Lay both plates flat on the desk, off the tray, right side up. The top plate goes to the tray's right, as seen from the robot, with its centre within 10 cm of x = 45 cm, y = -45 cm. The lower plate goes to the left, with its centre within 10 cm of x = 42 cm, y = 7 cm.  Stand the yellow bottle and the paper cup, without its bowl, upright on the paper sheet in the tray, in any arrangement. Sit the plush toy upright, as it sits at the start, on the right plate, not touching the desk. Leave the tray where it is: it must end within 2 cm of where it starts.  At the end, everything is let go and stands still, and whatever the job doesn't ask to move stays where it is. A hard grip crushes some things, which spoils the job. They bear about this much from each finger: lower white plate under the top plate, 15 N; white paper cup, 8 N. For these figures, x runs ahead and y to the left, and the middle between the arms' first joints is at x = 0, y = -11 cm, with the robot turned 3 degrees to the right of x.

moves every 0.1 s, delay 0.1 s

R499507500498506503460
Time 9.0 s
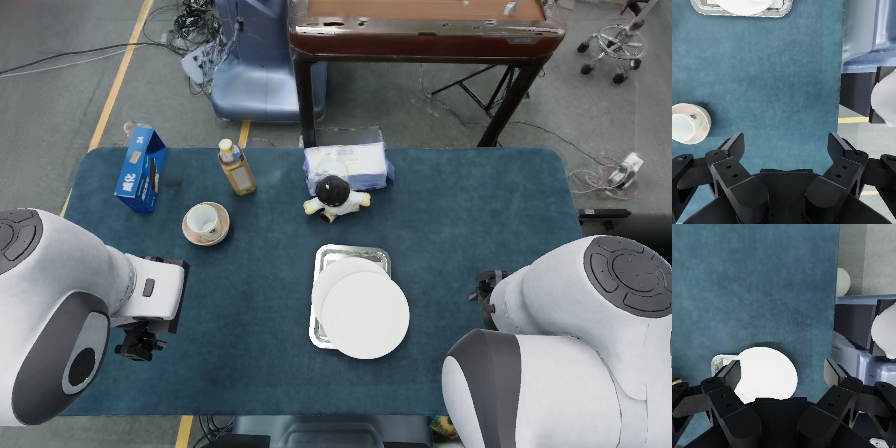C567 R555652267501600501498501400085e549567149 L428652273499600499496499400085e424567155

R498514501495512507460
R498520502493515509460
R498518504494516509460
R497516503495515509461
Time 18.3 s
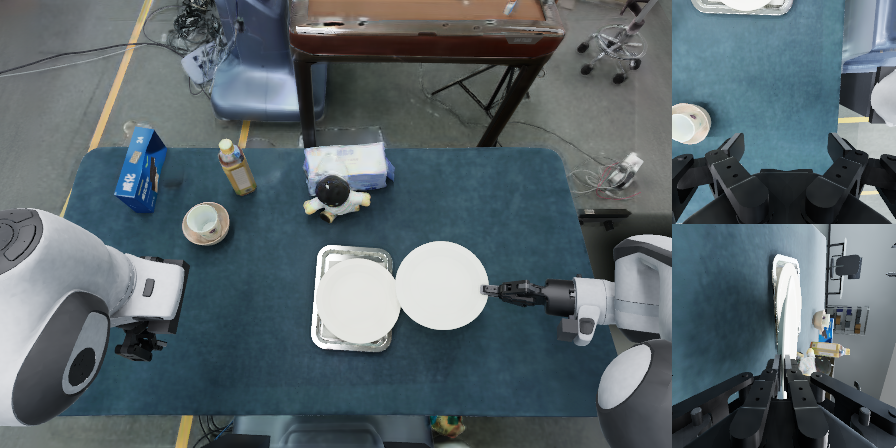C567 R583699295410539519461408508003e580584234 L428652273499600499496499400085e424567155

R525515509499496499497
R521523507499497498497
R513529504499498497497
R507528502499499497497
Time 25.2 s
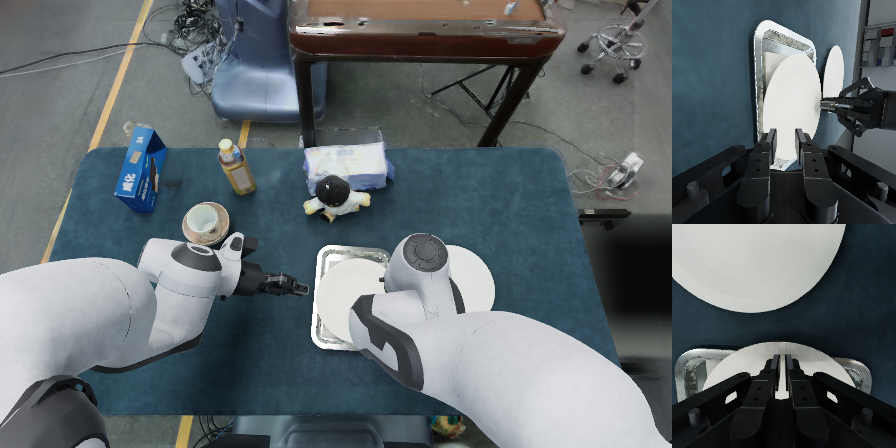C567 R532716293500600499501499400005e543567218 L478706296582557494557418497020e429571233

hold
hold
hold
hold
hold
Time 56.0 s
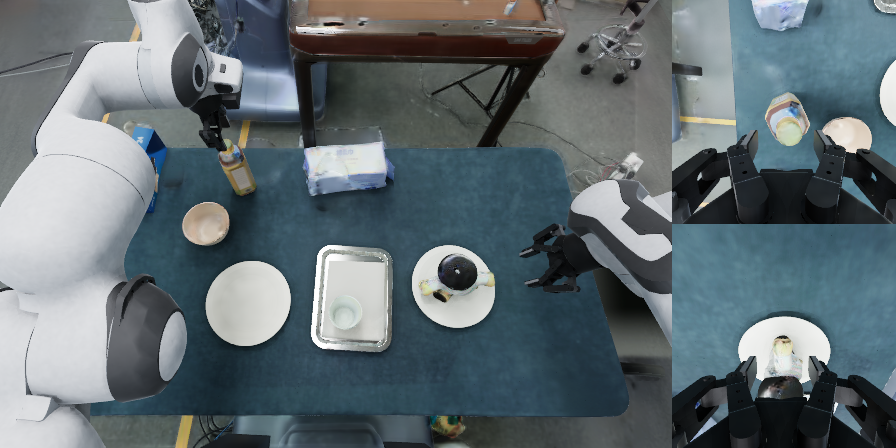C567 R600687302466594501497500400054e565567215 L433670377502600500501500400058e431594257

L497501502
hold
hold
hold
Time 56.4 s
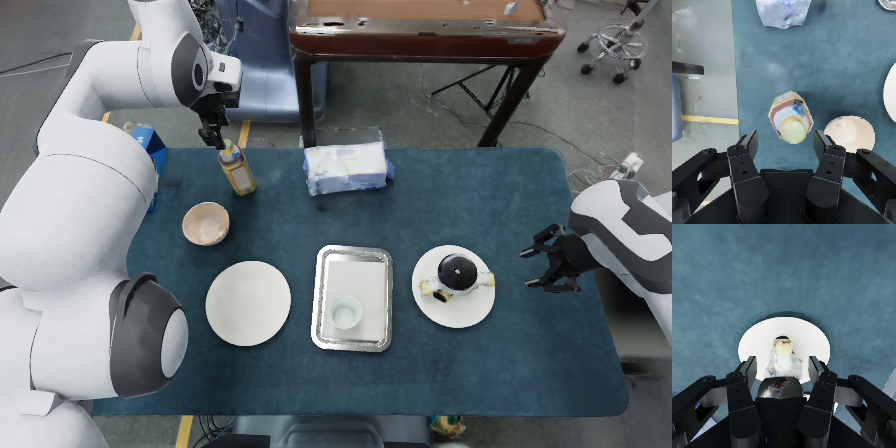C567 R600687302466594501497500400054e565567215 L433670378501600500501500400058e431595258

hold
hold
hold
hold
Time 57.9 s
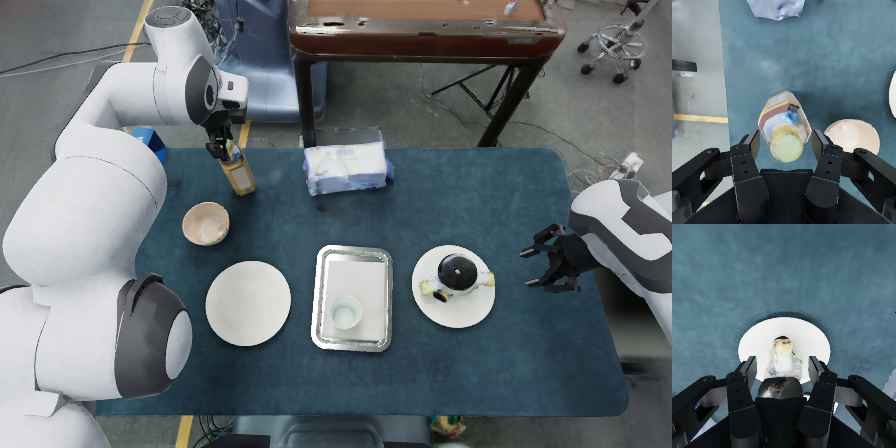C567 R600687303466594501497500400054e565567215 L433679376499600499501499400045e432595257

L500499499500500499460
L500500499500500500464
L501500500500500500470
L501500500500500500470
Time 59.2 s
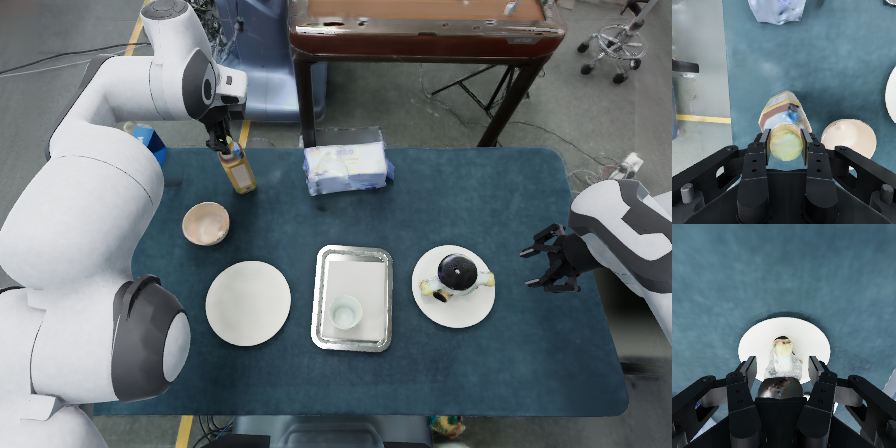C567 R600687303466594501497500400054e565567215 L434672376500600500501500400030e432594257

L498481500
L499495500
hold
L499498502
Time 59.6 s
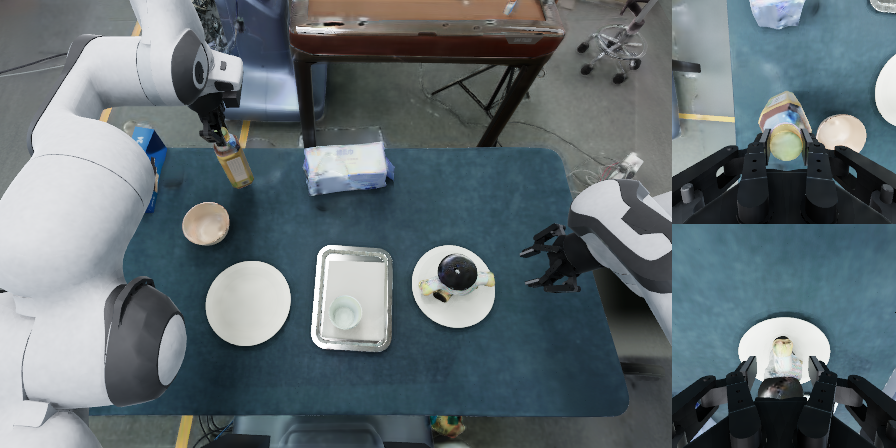C567 R600687303466594501497500400054e565567215 L434668375500600499501499400030e431593256

L499495502
L499495501
L499498500
hold
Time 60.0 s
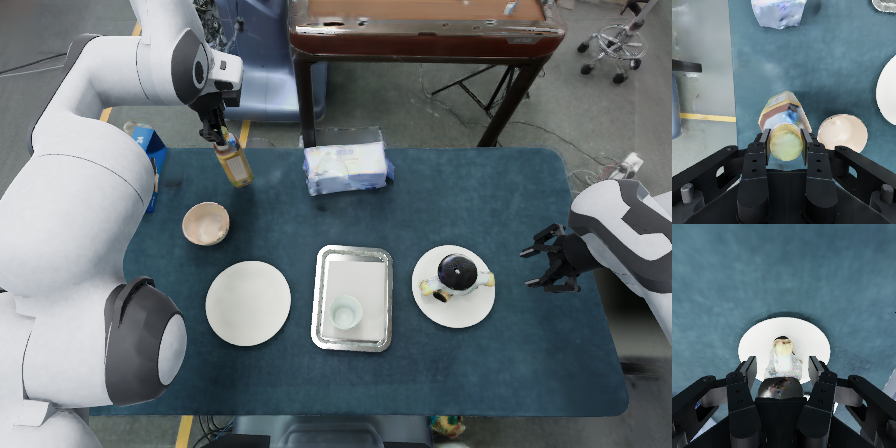C567 R600687303466594501497500400054e565567215 L433667376500600499501499400030e431593256

hold
hold
hold
L510500491
L520500483
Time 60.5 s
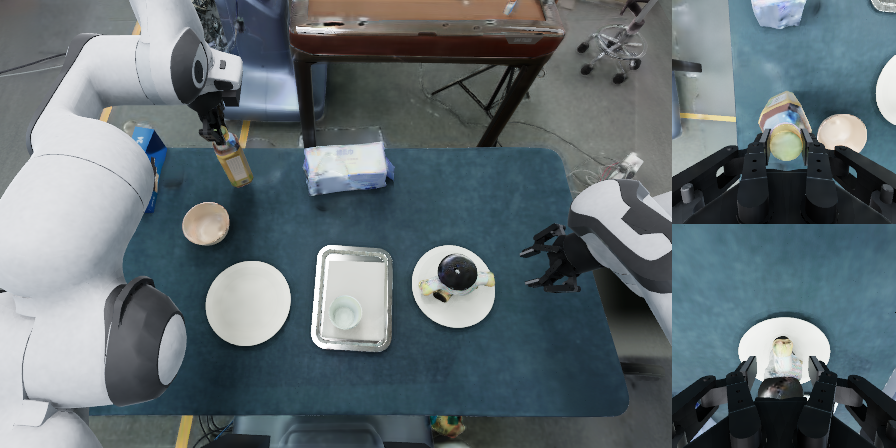C567 R600687303466594501497500400054e565567215 L434667375500600499501499400030e432591254

L528500476
L527500476
L523501477
L523501477
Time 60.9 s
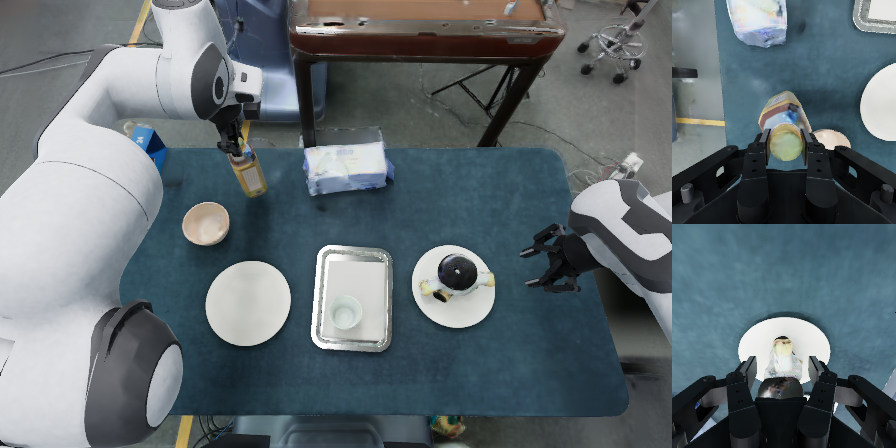C567 R600687303466594501497500400054e565567215 L446667365500600499501499400030e435584248

L525501477
L526501477
L525501477
L524500477
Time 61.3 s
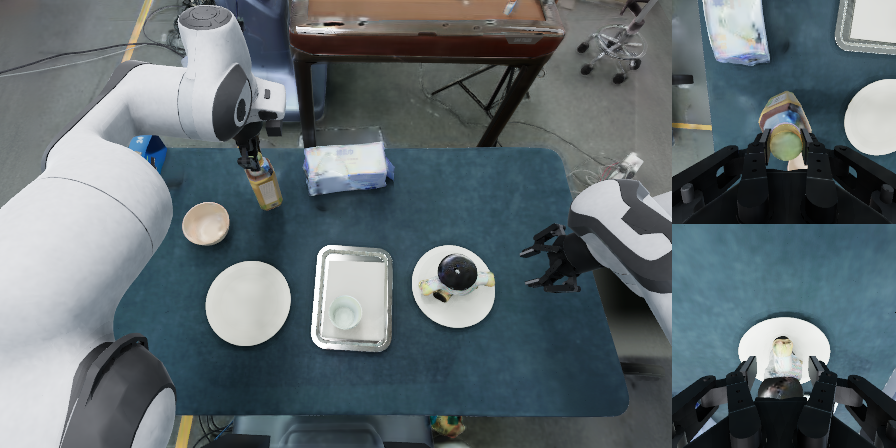C567 R600687303466594501497500400054e565567215 L456667357500600499501499400030e437579242

L524500477
L525501478
L525501478
L525500477
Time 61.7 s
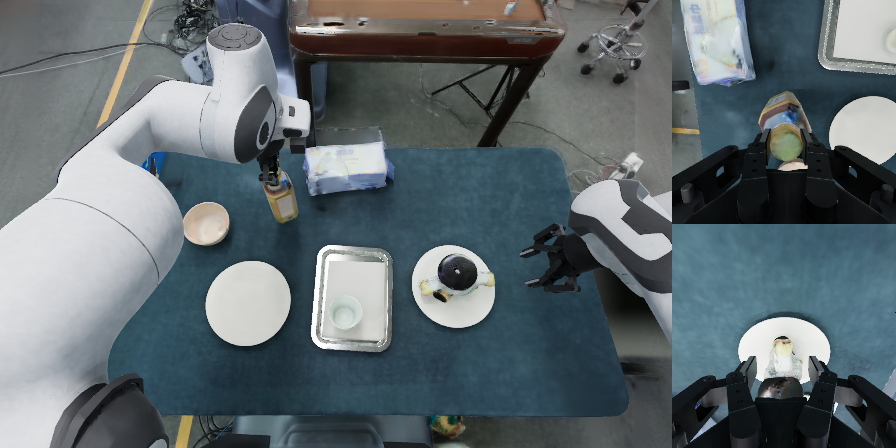C567 R600687303466594501497500400054e565567215 L466667348500600499501499400030e439574235

L525500477
L525500477
L525501478
L524500478
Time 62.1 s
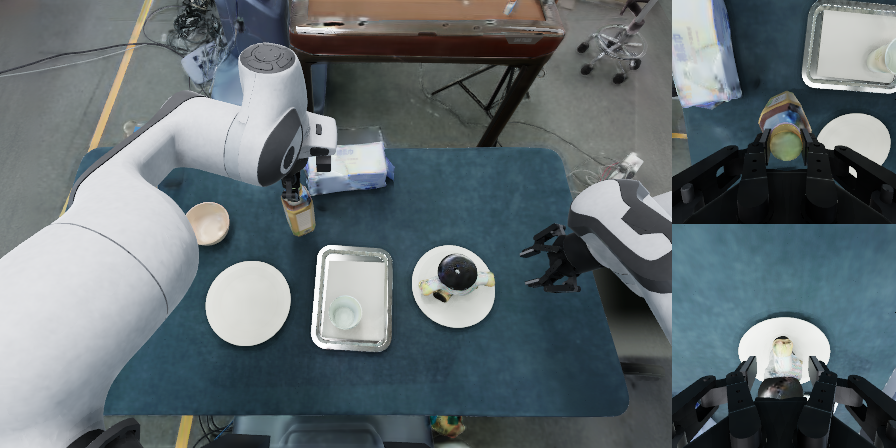C567 R600687303466594501497500400054e565567215 L479667338500600499501499400030e441571229

L524500477
L525500477
L525501477
L525501478
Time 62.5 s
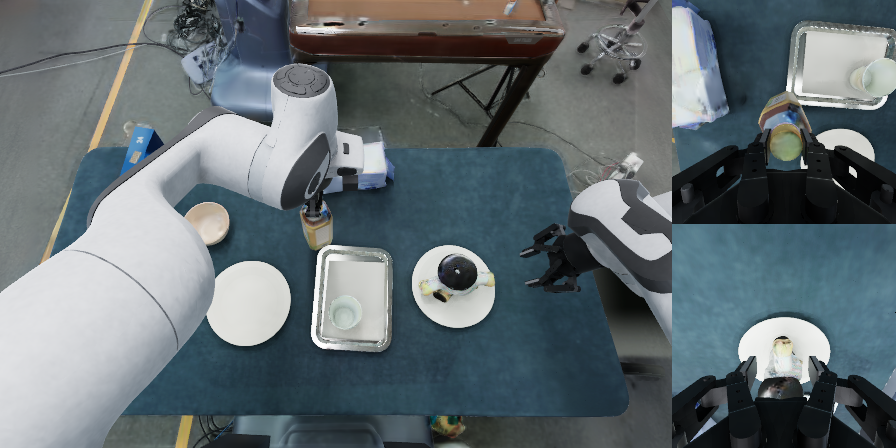C567 R600687303466594501497500400054e565567215 L490667328500600499501499400030e442569225

L524500478
L525500478
L525500477
L525500477
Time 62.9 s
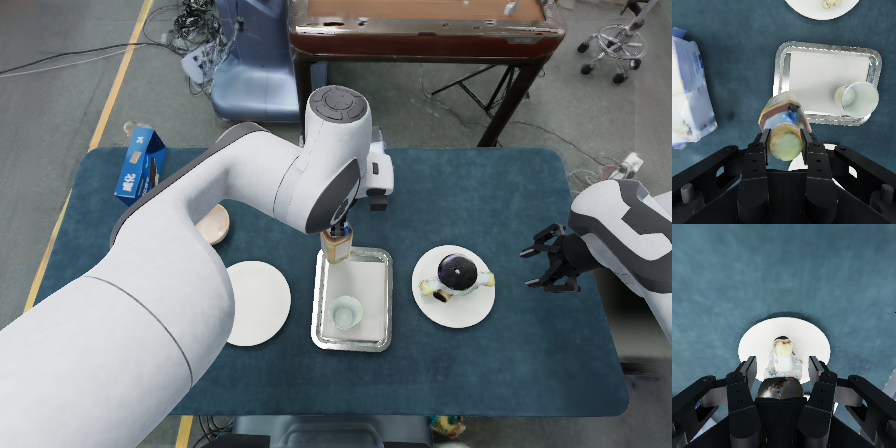C567 R600687303466594501497500400054e565567215 L501667319499600499501499400030e443567221

L524500478
L524500478
L523504479
L520507482
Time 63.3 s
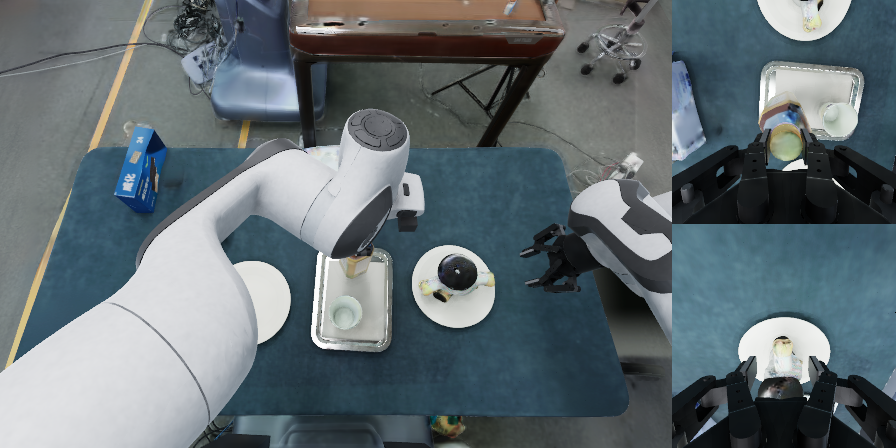C567 R600687303466594501497500400054e565567215 L512667310499600499501499400030e445567219

L513506488
L507509495
L503512498
L503515498
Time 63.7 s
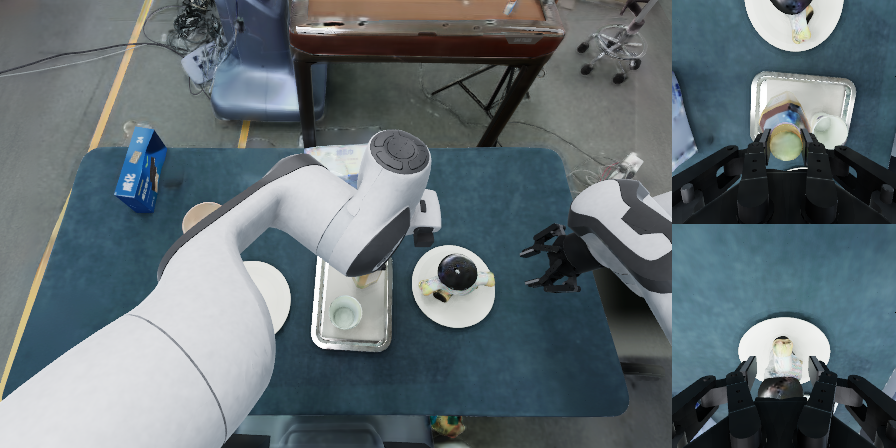C567 R600687303466594501497500400054e565567215 L515671306499600499501499400030e446567218

L503512498
L503507498
L502505499
L501506499
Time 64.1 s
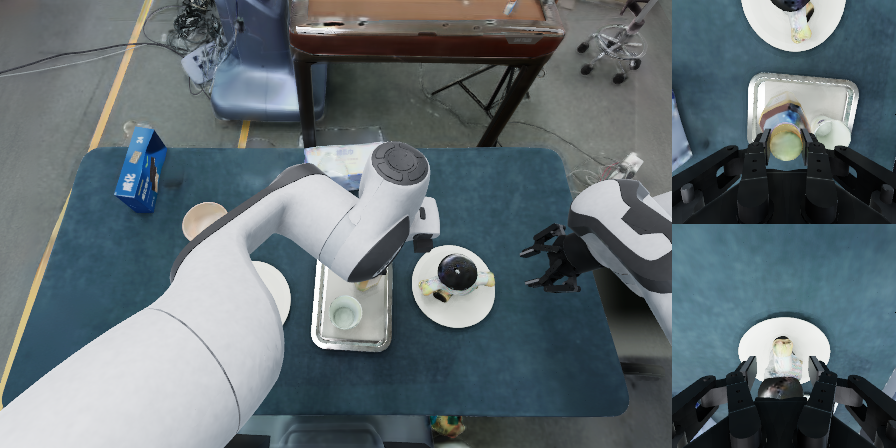C567 R600687303466594501497500400054e565567215 L516675306499600499501499400030e447568219

L501506500
L501506500
L501506500
L501504500
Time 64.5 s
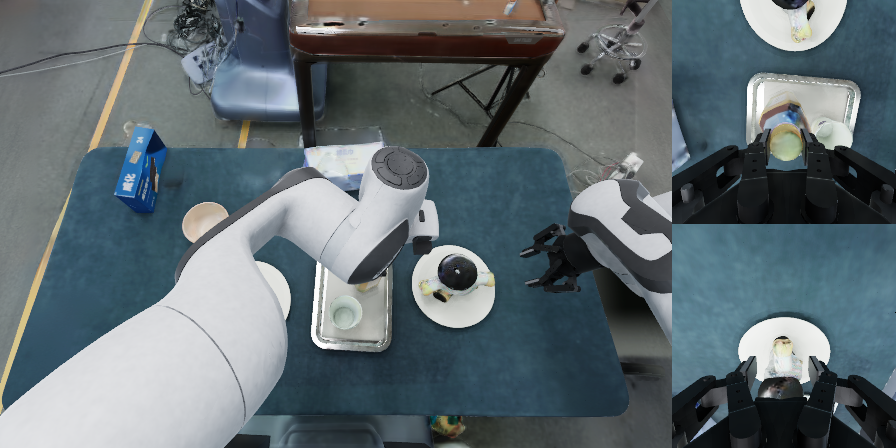C567 R600687303466594501497500400054e565567215 L516677306499600499501499400030e447568220

L501502500
hold
hold
L500500499500500500526
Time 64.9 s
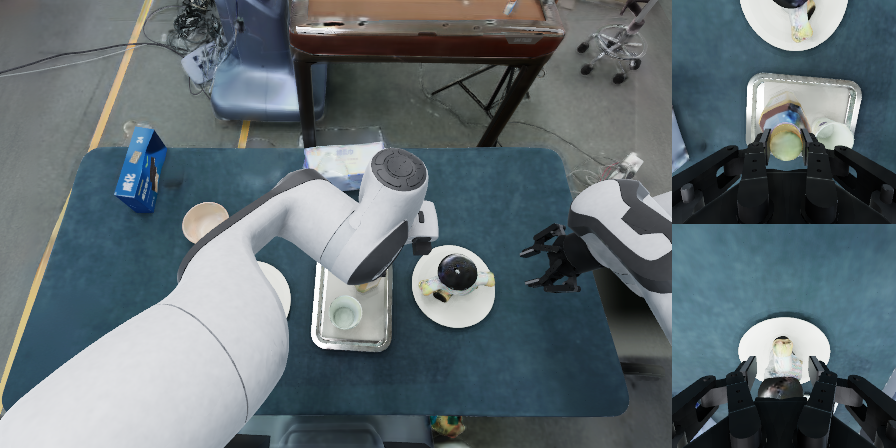C567 R600687303466594501497500400054e565567215 L516678306499600499501499400030e447568220

L500500499500500500526
L500500499500500500526
L499501499500500500519
L499503499500500500510
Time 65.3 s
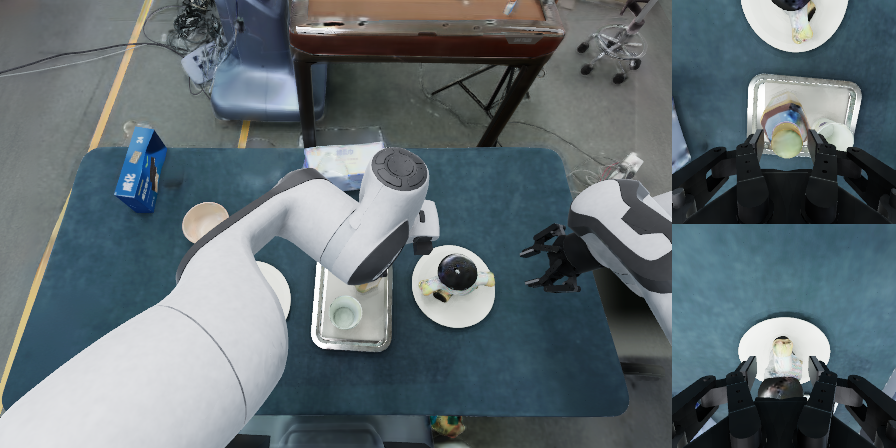C567 R600687303466594501497500400054e565567215 L516677306500600500501500400054e447568220

L500502500
hold
hold
hold
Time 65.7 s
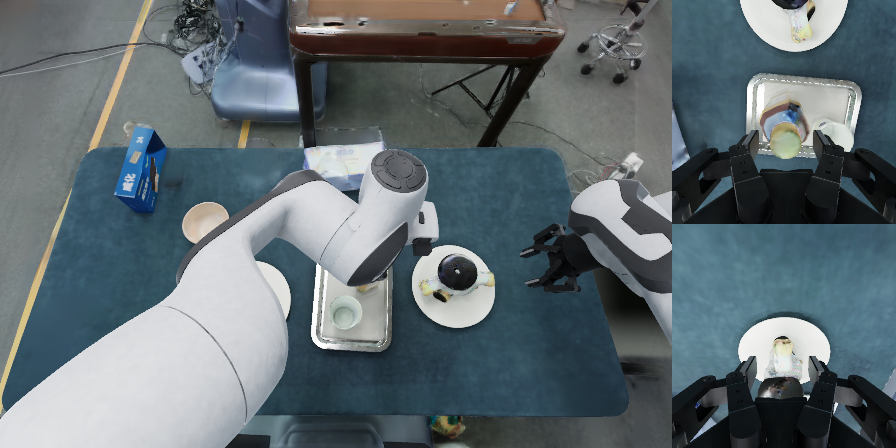C567 R600687303466594501497500400054e565567215 L516678306500600500501500400056e447568219

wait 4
L500488500
L500476500
L496466498
L492467496
L484477492
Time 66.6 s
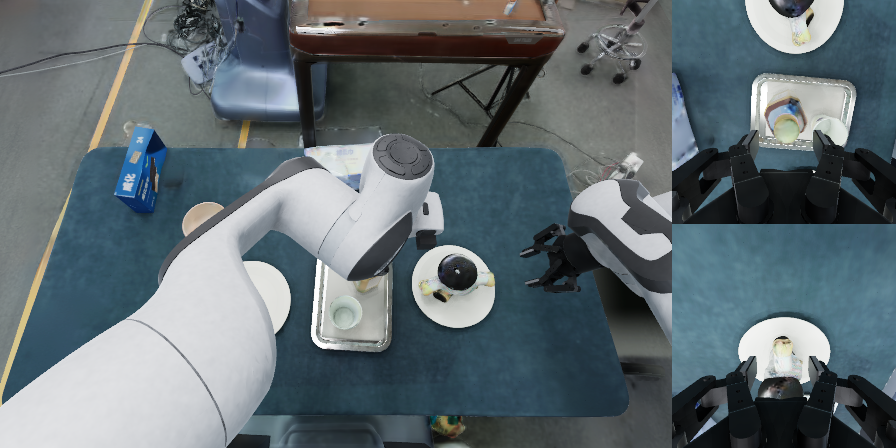C567 R600687303466594501497500400054e565567215 L515666306500600501501501400056e444566216

L478484489
L484492491
L486493492
L487493493
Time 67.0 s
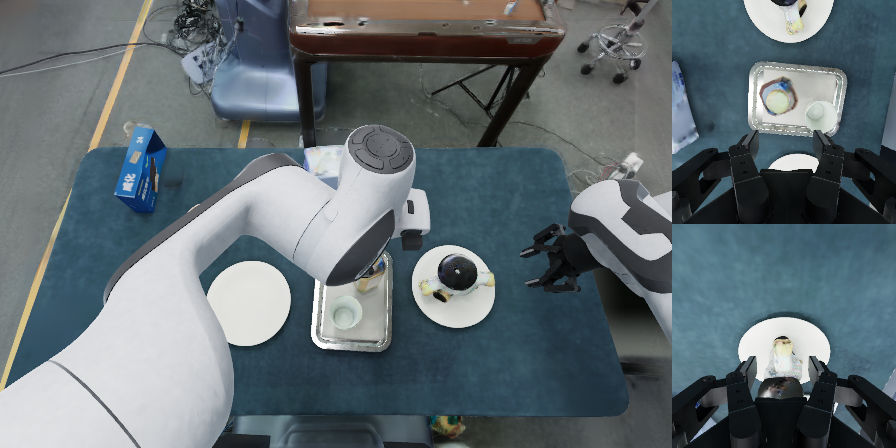C567 R600687303466594501497500400054e565567215 L509662303500600500502500400056e440563210

L483491492
L489492494
L493496495
L494498495
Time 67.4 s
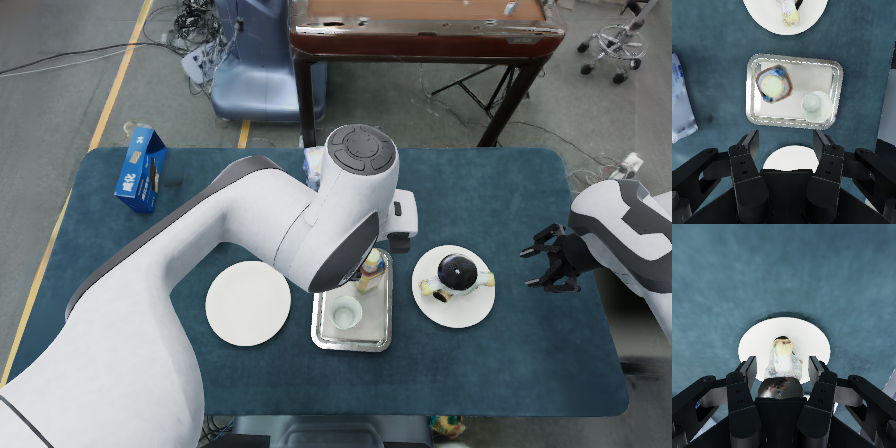C567 R600687303466594501497500400054e565567215 L504659300500600500501500400056e437562206

L492495495
L493494496
L494496496
L494497496
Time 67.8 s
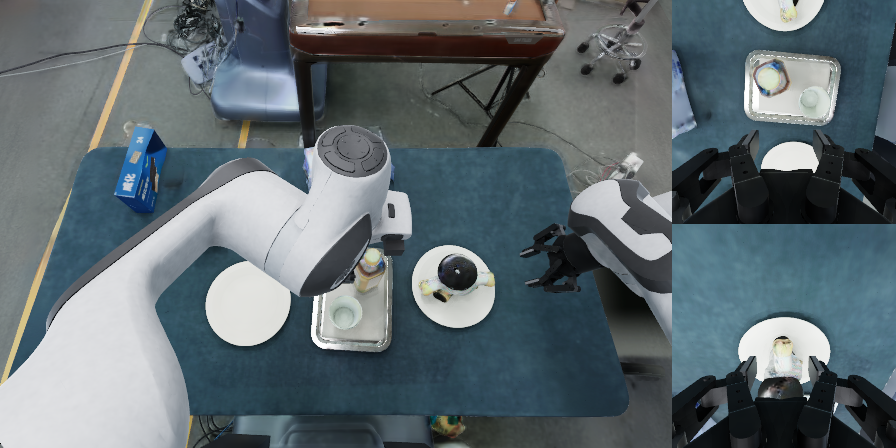C567 R600687303466594501497500400054e565567215 L501657299499600500501500400056e435561204

L493496495
L495496496
L498499498
hold
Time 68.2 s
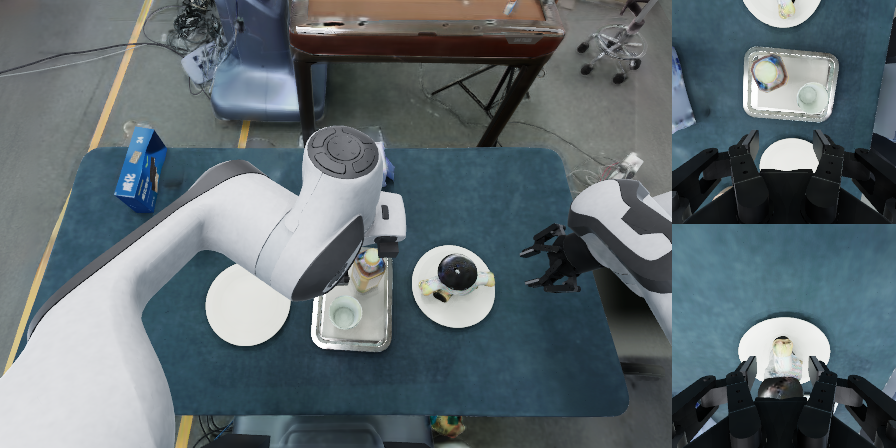C567 R600687303466594501497500400054e565567215 L499656298500600500501500400056e434561202

hold
hold
hold
hold
hold
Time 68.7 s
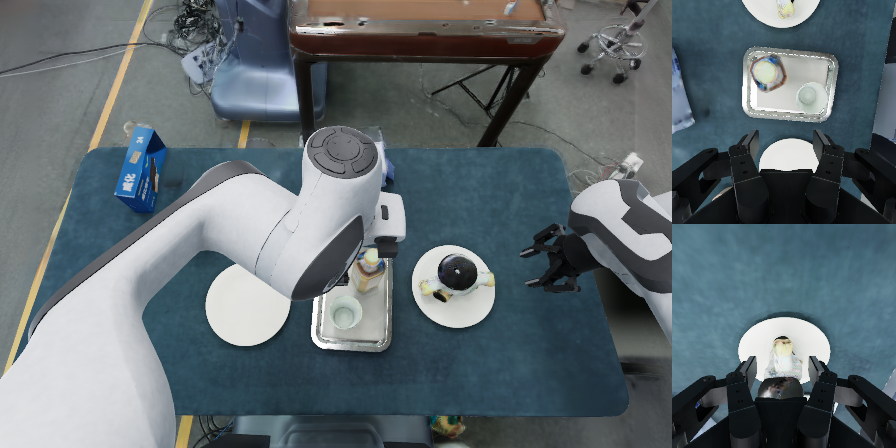C567 R600687303466594501497500400054e565567215 L499656298500600500501500400056e434561202

hold
hold
hold
hold
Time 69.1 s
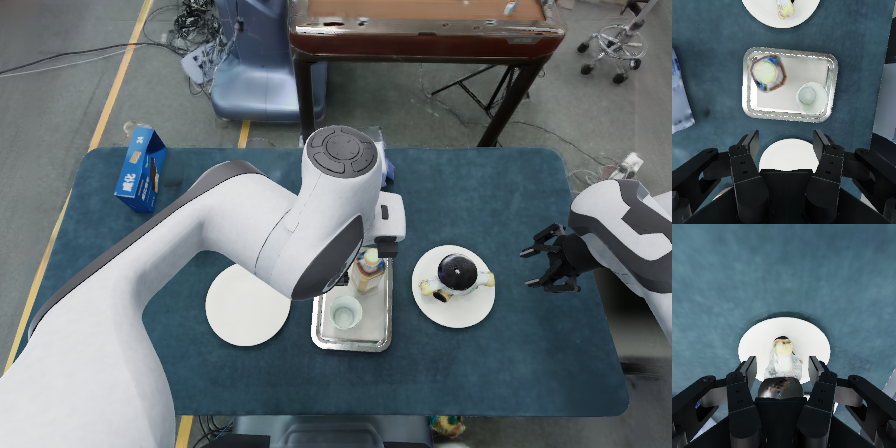C567 R600687303466594501497500400054e565567215 L499656298500600500501500400056e434561202

hold
hold
hold
hold
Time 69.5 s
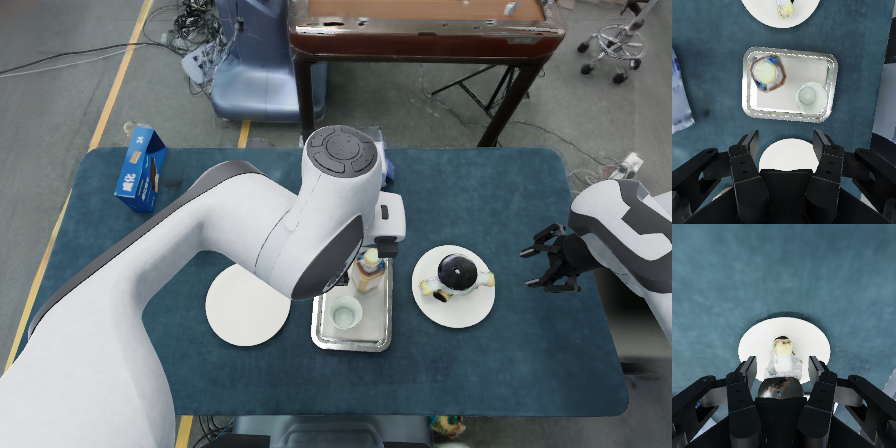C567 R600687303466594501497500400054e565567215 L499656298500600500501500400056e434561202

done
